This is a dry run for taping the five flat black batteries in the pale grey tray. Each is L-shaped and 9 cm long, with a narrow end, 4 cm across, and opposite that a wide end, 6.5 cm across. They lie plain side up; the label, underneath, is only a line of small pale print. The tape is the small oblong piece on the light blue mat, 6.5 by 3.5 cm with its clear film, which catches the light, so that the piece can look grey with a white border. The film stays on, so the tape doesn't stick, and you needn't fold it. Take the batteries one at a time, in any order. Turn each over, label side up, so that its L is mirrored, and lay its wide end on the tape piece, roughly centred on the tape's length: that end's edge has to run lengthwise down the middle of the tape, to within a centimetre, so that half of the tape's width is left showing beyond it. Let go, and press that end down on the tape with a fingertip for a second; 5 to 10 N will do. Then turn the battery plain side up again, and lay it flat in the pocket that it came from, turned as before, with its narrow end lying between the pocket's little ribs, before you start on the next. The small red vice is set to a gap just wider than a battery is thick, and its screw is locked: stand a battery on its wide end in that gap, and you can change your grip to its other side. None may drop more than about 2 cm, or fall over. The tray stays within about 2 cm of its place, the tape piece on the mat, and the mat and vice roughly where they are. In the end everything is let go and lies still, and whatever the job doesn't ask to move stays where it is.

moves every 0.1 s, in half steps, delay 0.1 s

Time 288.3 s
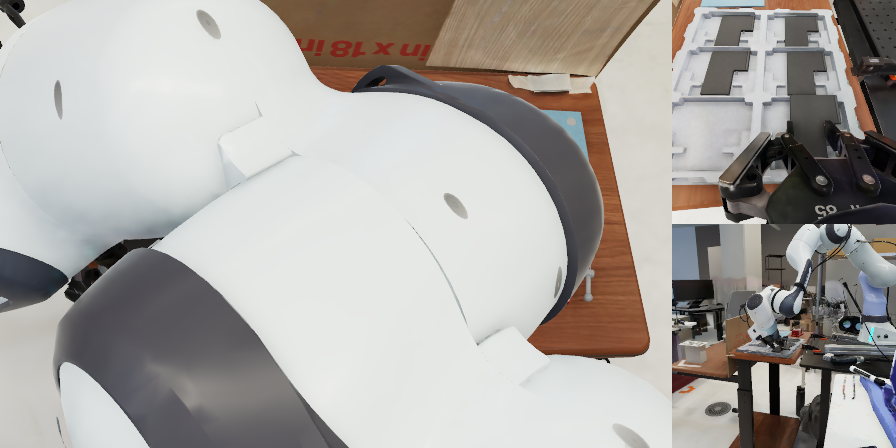C564 R493705330569573499500498400044e515573277

R498518506
R497518507
R495518506
R495518506
R494516508
R494514508
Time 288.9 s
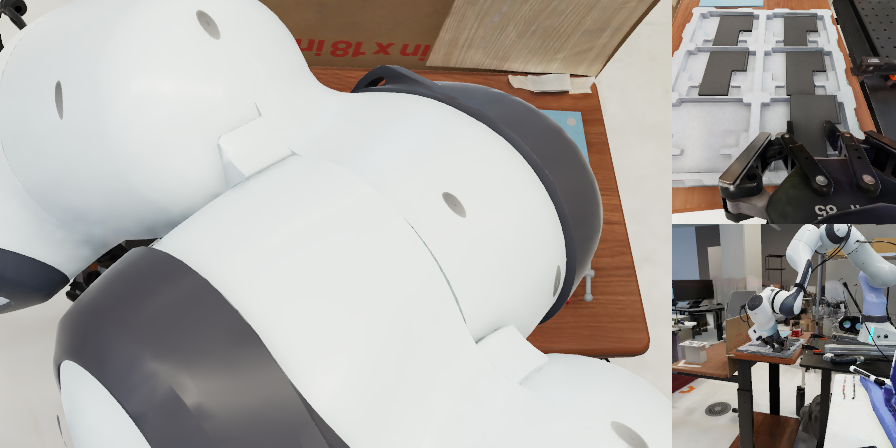C564 R493705330569573498499498400044e515573277

R494514508
R494514508
R494514508
R495514506
R495512506
R496508505
hold
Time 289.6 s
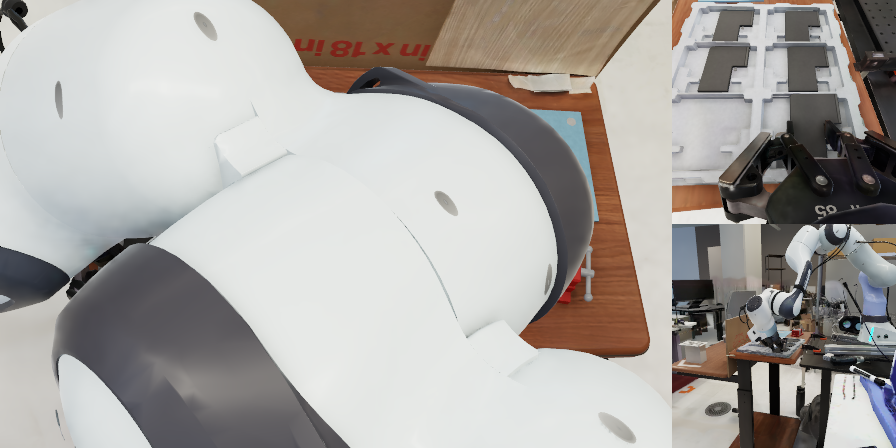C564 R493707331568573498499499400044e515574278

hold
hold
hold
R500498500500498500514
